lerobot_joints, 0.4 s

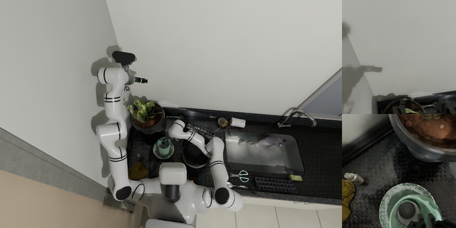R joints 83 109 -110 -65 -121 -90 193, 364 77 175, 13 22 -97, 82 -57 -2, 12. L joints -126 -56 85 -1 144 98 -171, 522 228 599, 62 -10 -78, -14 -99 1, 62. Camera -110 14 1358, 50 3 -86, 9 -100 2
{"right_j1.pos": 83.3, "right_j2.pos": 109.3, "right_j3.pos": -110.2, "right_j4.pos": -65.4, "right_j5.pos": -121.1, "right_j6.pos": -90.1, "right_j7.pos": 192.5, "right_grip.pos": 20, "left_j1.pos": -125.5, "left_j2.pos": -55.7, "left_j3.pos": 84.9, "left_j4.pos": -0.9, "left_j5.pos": 143.7, "left_j6.pos": 98.5, "left_j7.pos": -170.8, "left_grip.pos": 100}

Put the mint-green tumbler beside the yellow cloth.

{"right_j1.pos": 85.0, "right_j2.pos": 106.1, "right_j3.pos": -107.4, "right_j4.pos": -65.6, "right_j5.pos": -117.6, "right_j6.pos": -93.1, "right_j7.pos": 189.0, "right_grip.pos": 48, "left_j1.pos": -125.5, "left_j2.pos": -55.7, "left_j3.pos": 84.9, "left_j4.pos": -0.9, "left_j5.pos": 143.7, "left_j6.pos": 98.5, "left_j7.pos": -170.8, "left_grip.pos": 100}
